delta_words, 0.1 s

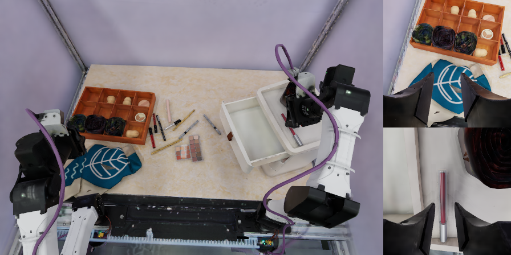R 340 619 378, -13 87 48, 96 -1 28, 31. L -373 633 319, -12 43 90, 99 0 13, 40. Camera 894, 1 87 50, 100 -1 0

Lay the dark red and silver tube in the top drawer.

R left 1 down 16 away 6 tipnear 4 cw 1 tipright 1 close 1 L right 0 tipaway 0
